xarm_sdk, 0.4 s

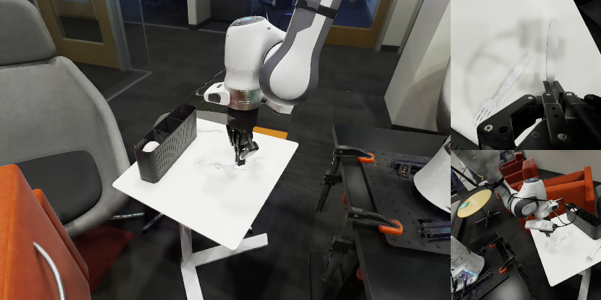R 456 -80 66, -2 2 -100, -58 81 3, 8. Camera 403 480 532, 13 -78 -61, -98 -18 2
arm.set_servo_cartesian([455.8, -79.6, 66.1, 178.5, -0.2, -144.6])
arm.set_gripper_position(81)

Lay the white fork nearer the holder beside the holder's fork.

arm.set_servo_cartesian([487.0, -134.5, 63.9, 179.8, 0.3, -167.0])
arm.set_gripper_position(0)
